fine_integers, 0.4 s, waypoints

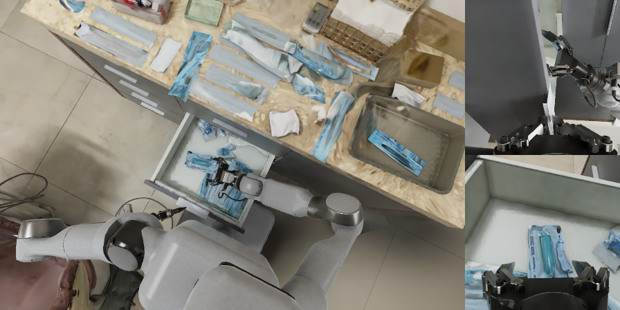R 262 191 399, -1 68 -73, 98 17 14, 87. L 56 200 458, 70 -70 -17, 12 -12 99, 7. Camera 202 57 1676, 13 5 -99, 45 -89 1
26203,19103,39933,-15920,-19944,-7753,8728,5609,20034,45773,16395,6815,5746,660

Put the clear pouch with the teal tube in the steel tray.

28506,22174,36573,-16251,-20730,-4918,8762,5618,20034,45772,16396,6814,5744,0
